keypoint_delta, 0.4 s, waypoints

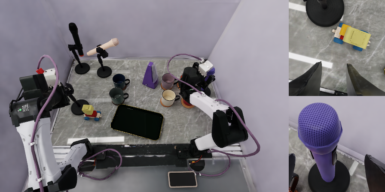R 374 612 507, 86 1 50, 50 -5 -86, 80. L -357 558 308, -18 72 67, 96 -1 27, 30. Camera 858, 2 86 51, 100 -2 0

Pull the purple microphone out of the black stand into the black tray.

R515501515490499510501501506 L500500500504500501496500499
